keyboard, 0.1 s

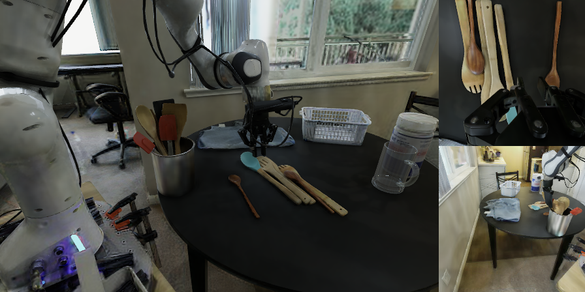R 123 389 706, 7 98 -21, -95 0 -32, 29. Camera 503, -1 46 89, 100 2 0

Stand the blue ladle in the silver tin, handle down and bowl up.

> d1 f6 x1
